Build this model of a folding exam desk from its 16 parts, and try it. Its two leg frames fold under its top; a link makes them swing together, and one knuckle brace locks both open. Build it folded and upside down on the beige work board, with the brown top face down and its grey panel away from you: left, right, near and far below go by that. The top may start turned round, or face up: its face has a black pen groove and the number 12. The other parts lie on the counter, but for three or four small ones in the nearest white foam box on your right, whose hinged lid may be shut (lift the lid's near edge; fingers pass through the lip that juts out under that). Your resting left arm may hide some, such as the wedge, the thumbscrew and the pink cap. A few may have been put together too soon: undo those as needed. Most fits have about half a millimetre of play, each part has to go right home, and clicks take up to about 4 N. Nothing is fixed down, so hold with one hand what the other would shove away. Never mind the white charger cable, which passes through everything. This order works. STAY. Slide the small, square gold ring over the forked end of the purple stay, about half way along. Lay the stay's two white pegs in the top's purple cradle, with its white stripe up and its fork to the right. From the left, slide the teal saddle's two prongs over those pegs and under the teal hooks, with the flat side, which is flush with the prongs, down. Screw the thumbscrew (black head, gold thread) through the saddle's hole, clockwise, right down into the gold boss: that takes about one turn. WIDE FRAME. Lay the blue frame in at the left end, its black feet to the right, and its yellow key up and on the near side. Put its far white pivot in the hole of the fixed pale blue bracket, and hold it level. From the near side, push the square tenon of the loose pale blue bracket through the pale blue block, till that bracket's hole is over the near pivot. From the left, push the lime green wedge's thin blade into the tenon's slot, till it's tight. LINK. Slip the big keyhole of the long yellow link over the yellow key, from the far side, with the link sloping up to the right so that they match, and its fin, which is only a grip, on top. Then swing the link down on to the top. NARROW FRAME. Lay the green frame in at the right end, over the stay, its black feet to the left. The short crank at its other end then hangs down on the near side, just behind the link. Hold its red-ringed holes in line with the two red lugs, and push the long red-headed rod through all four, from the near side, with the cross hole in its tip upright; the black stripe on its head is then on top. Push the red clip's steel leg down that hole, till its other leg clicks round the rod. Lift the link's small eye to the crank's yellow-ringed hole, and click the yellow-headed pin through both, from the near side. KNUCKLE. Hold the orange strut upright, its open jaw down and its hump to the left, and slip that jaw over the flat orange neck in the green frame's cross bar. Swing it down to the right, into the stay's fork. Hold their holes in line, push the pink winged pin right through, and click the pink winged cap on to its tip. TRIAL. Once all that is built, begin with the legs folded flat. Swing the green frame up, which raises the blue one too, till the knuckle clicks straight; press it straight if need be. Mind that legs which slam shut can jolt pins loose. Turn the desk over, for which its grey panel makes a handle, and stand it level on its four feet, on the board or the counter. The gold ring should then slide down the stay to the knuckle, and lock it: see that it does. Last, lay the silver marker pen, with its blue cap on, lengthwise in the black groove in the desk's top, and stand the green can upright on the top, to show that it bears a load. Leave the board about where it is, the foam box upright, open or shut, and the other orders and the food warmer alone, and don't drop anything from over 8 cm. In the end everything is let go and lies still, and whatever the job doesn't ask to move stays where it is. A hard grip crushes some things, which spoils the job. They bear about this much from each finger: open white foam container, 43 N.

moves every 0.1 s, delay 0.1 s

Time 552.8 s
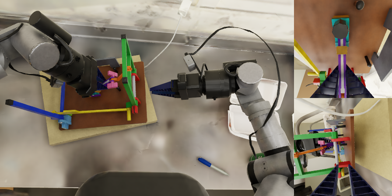C570 R527679318407537506537593498025e602641255 L493684320552585501498500600015e409617273

L498494500500504495490
L498495500500504495490
L498495501500505495490
L499495501499504496490
L500498500
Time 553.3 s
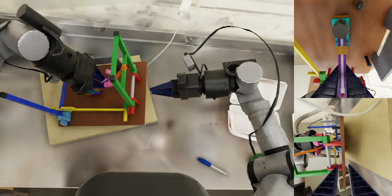C570 R527679318407537506537593498025e602641255 L492681321559580496507500600015e409619272

hold
L501502499
L501502499
L501501499
L500501499
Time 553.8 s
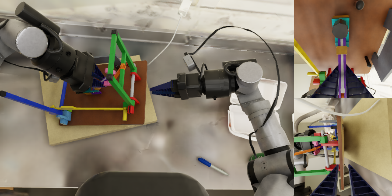C570 R527679318407537506537593498025e601641255 L492681321560580495507500600015e409619272

hold
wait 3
R497499501500499499500
R495498502499498498500
R494498502
R496499501
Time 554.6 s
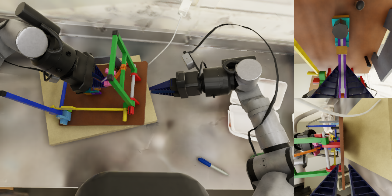C570 R526679318408539504539592498025e600641257 L492681321560580495507501600015e409619272

hold
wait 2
R487505500
R475511500
R481507498
R484505499
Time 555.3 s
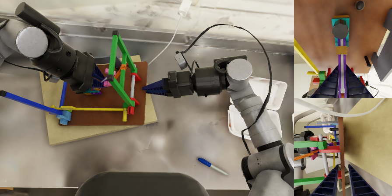C570 R519682319408539504539592497025e598642258 L492681321560580495507501600015e409619272

R483507501
R481507499
R489504499
R490503499
R490503500
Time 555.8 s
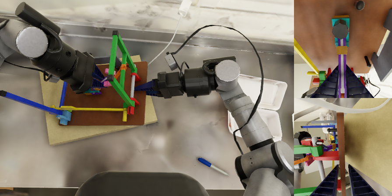C570 R512685319408539504539592497025e594644259 L492681321560580495507501600015e409619272

R490503499
R492502500
R493503500
R494502500
R495502500
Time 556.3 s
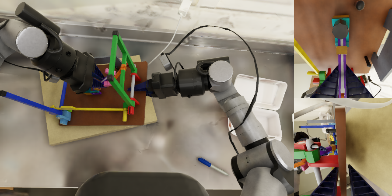C570 R509686319408539504539592498025e593645260 L492681321560580495507501600015e409619272

R494502500
R496501500
R498500500
hold
hold
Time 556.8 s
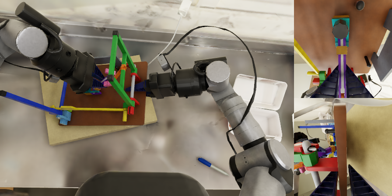C570 R508686319408539504539592498025e592646260 L492681321560580495507501600015e409619272

R499500500500501500475
R499500500500501500475
R500500499500500500487
R501500500500500500491
R500500500500500500491
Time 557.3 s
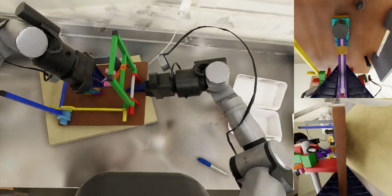C570 R508687319408539504539592497009e592646260 L492681321560580495507501600015e409619272

R500500500500500500491
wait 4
L500500500500500500514
L500500500500500500513
L500500500500500500511
hold
hold
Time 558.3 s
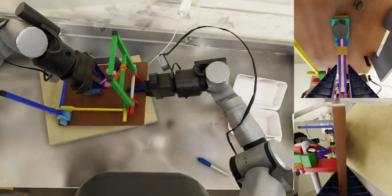C570 R508687319408539504539592497009e592646260 L492681321560580495507501600027e408617271

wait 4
L489479499
L477459499
L468450500501500502500
L465455497501500503500
L463457497501500504500
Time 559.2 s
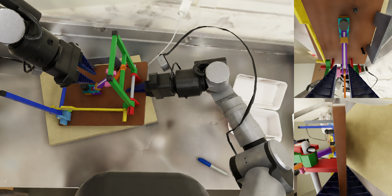C570 R508687319408539504539592497009e592646260 L478661320557582495507501600027e403609268

L462458498501500505500
L460460498502502507500
L457463497503504508500
L461475494504509508500
L465485491506513508500
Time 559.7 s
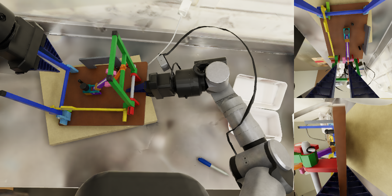C570 R508687319408539504539592497009e592646260 L457645317545589494518497598027e400599264

L480493493504509505500
L484496493504510504500
L479499488505515506500
L476499487506516507500
L478500487507517506500
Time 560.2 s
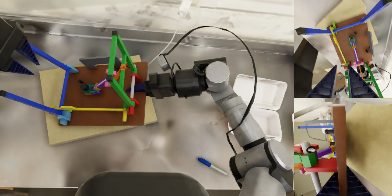C570 R508687319408539504539592497009e592646260 L446644312534594493543491590027e397595261

L478501486507517506500
L477501485506517506500e492489485
L478501486506517506500e492487485
L477502486506517507500
L478502486506517507500
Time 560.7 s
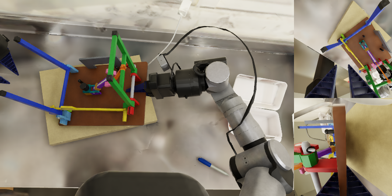C570 R508687319408539504539592497009e592646260 L434644306522597496571487570027e392592253

L478502486506517507500
L478501486506517506500
L478501485506517506500
L477501486506517507500
L478502486506517507500
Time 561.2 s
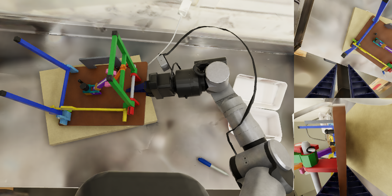C570 R508687319408539504539592497009e592646260 L423645300512599502589489545027e388589244

L478502486506517506500
L478502486506517506500
L480501487506515506500
L483501489505513505500
L487501491504510504500
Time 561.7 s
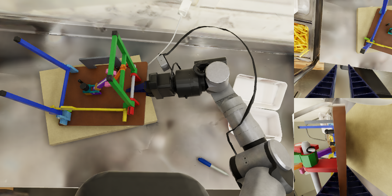C570 R508687319408539504539592497009e592646260 L412645294504599511599495516027e384586233

L493501495502505502500
L494501495501505502500
L492502495501506502500
L492502495502505502500
L493501496502504502500
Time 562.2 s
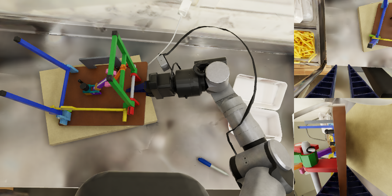C570 R508687319408539504539592497009e592646260 L408645292502599515600498505027e383584226

L493501495501504502500
L494501495501505502500
L495501496501504502500
L497501498
L499501499
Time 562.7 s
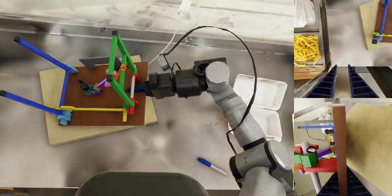C570 R508687319408539504539592497009e592646260 L406645290500599517600500498027e383583222

hold
hold
R500486500500500499491
R500473500500500498491
R497463497501499491491
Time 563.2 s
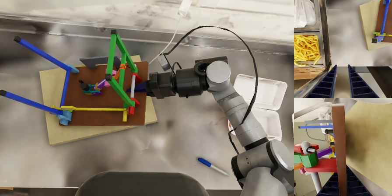C570 R509682319410544504544590495009e595640261 L406646290500599517600501498027e383583222

R493457493501499485491
R492456491502498483491
R492459491501498482491
R493463492500499482491
R493463493500500482491
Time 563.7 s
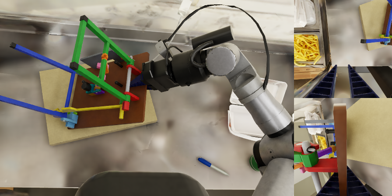C570 R507665315428569502569572492009e597623267 L406646290500599517600501498027e383583222

R494467493499502482491
R494468493499503483491
R493472493497504484491
R493474493496506485491
R494478495496509486491
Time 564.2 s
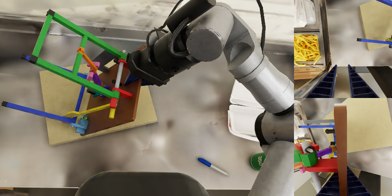C570 R506651310456590500588543478009e586604275 L406646290500599517600501498027e383583222

R494481495496511487491
R495485495496513489491
R495487495497514490491
R496489495496516492491
R495490495496516493491
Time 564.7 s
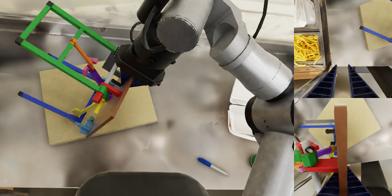C570 R504646307475597500585522451009e576595278 L406646290500599517600501498027e383583222

R496490495496517494491
R495489495497517496491
R496489497497517497491
R497489498497517497491e495481495
R497490499497518497491e496480494
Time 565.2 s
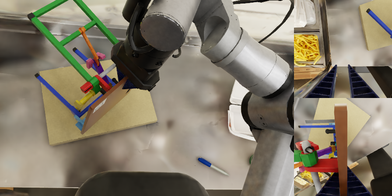C570 R503642305482598498568511428009e572589278 L406646290500599517600501498027e383583222

R499490502498519498491
R499491502498519499491
R498491501498518499491
R498491501498518499491
R499492501498519499491
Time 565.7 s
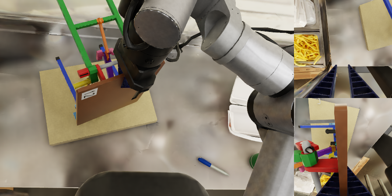C570 R503639305486599499539504408009e571584276 L406646290500599517600501498027e383583222

R499491501498519500491
R499490501499518500491
R498489500499518500491
R498488500498518500491
R499490500498518501491
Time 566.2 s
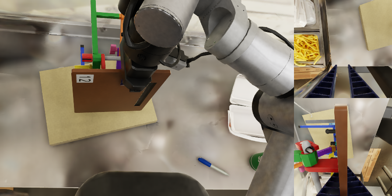C570 R503634305487599499501499400009e571580274 L406646290500599517600501498027e383583222

R499491501498519501491
R499492500498519500491
R498492500499518500491
R499491501499518501491
R499490500498518502491
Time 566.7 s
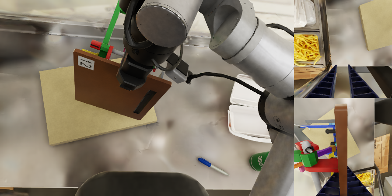C570 R503632305486599499469494405009e571578273 L406646290500599517600501498027e383583222

R499490500498518502491e502500500
R499490501498518502491e502501500
R498490500497518502491
R498489500497518502491
R499490501498518503491
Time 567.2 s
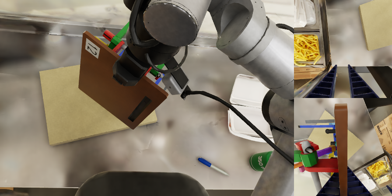C570 R503628304483599498439488422009e573577272 L406646290500599517600501498027e383583222

R499492501498519503491
R499491499497518504491
R498489499496517505491e506503500
R499489501496517505491e508506501
R498491500496517506491
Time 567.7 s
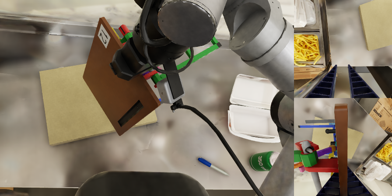C570 R503623304475597498416477452009e577576270 L406646290500599517600501498027e383583222

R499491501495516508491
R499491501495515509491
R500491503494514511491
R500490504494513513491
R501490506494511515491
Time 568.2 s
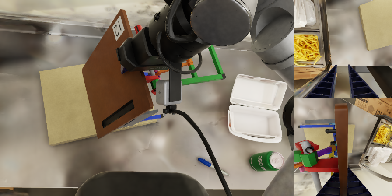C570 R503620305459591497412459477009e585579268 L406646290500599517600501498027e383583222

R501490505494509516491
R501492505494507517491
R501492506494506518491
R501495506495504519491
R501497506496503519491
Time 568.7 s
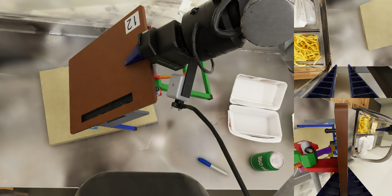C570 R505617308430571495429430493009e598589264 L406646290500599517600501498027e383583222

R501502506496502519491
R501505507497501520491
R502510507497500520491
R503512507497500520491
R503517507497501520491
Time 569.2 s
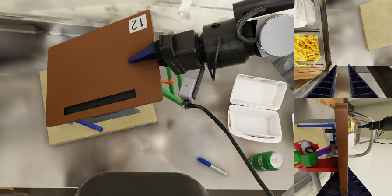C570 R506623312410543492458410496009e607604260 L406646290500599517600501498027e383583222

R502520507497501520491
R501523506496500519491
R502520507496500517491
R502515506498501513491
R501511505498501511491
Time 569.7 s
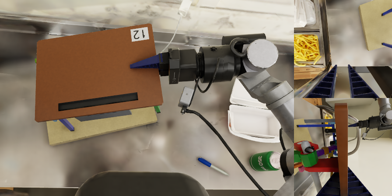C570 R507635314402516491484401499009e608621258 L406646290500599517600501498027e383583222

R501507504499500509491
R501506503499500507491
R500502503499500506491
R499501502499500506491
R500500502499500506491
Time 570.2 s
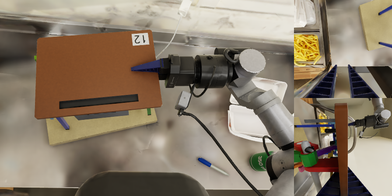C570 R508640315401507491493400500009e606630257 L406646290500599517600501498027e383583222

R500501502499500505491
R500501502500500505491e493516499
R500499501500500505491e493515499
R500496501500500503491
R499494501
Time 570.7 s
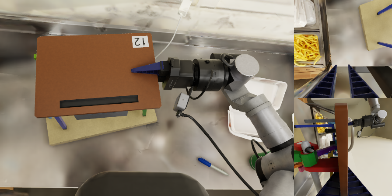C570 R508643316400502491498400501009e603635257 L406646290500599517600501498027e383583222

R499493500
R499494500
R499494500
R499495500
R499496500
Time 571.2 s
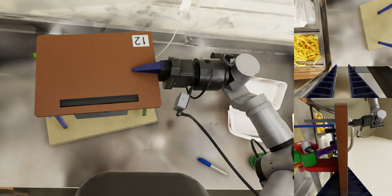C570 R508641316400502491498400501009e603635257 L406646290500599517600501498027e383583222

R499498500
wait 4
R500503500
R500506500
R500508501500501500491
R499510501
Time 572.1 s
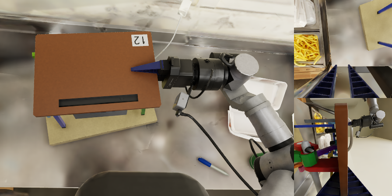C570 R508642316400500491500400500009e603636257 L406646290500599517600501498027e383583222

R499511501500502499491
R500510500
R501510499
R502509499
R502511500
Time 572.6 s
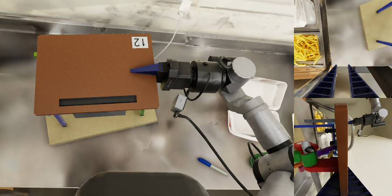C570 R508645316400501493499400500009e603637256 L406646290500599517600501498027e383583222

R503510500
R503510500
R503510500
R502509500
R501508500
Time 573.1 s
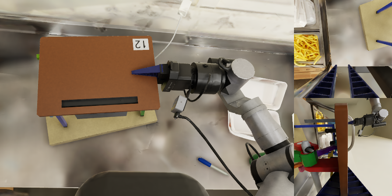C570 R509647317400500493500400500009e602638256 L406646290500599517600501498027e383583222

R501508499
R501508499
R501507499
R501507499
R501506500
R501506500
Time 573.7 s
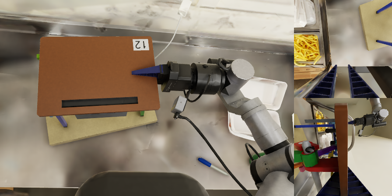C570 R509648317400500493500400500009e602639256 L406646290500599517600501498027e383583222

R501505500
R500500500500500500491
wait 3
R500500500500500500515
R500500500500500500515
R500500500500500500512
hold
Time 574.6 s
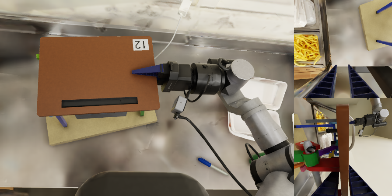C570 R509648317400500493500400500022e602638256 L406646290500599517600501498027e383583222

hold
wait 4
R512500501
R525500503
R532500506
R531500506
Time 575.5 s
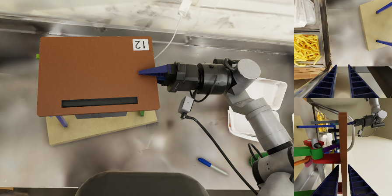C570 R518648317400500492500400500023e603637256 L406646290500599517600501498027e383583222

R531500505
R529500505
R519499504
R512505503
R510509502
